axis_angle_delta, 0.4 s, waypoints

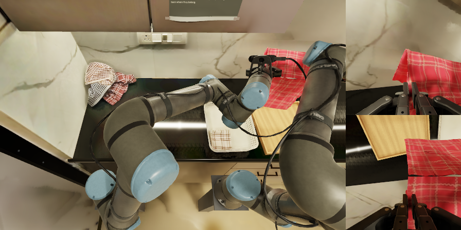R 427 -620 410, 45 -2 -89, 11 99 3, 9. L 443 -393 410, 80 -48 -37, -35 -86 36, 9. Camera -136 2 996, 50 0 -86, 0 -100 1

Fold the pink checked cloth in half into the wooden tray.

right position: 1.2 -1.8 -0.6; rotation: 0.08 0.18 0.98 2.2; gripper: 0.0
left position: 0.6 -1.8 -0.8; rotation: -0.10 0.20 0.97 1.7; gripper: 0.0
